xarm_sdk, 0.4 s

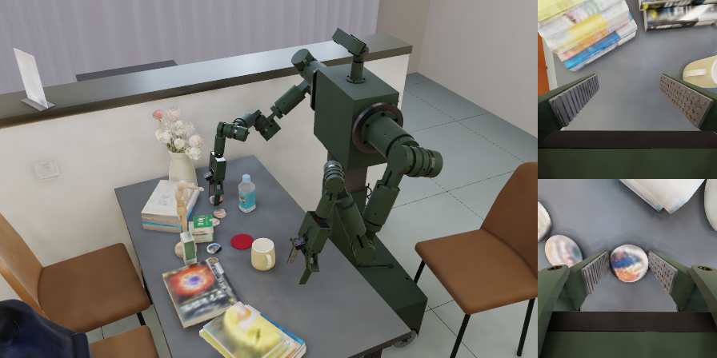R 502 -236 12, 16 1 -99, 6 -100 0, 60. L 400 431 156, 32 -1 -95, 1 -100 1, 85. Camera 872 1471 1302, -28 -78 -56, -94 34 0
right.set_servo_cartesian([501.5, -236.2, 11.8, 179.8, -9.0, 3.6])
right.set_gripper_position(594)
left.set_servo_cartesian([399.5, 430.7, 155.7, 179.5, -18.9, 0.6])
left.set_gripper_position(850)

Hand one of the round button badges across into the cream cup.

right.set_servo_cartesian([501.2, -236.0, 31.3, 179.9, -8.9, 3.7])
right.set_gripper_position(539)
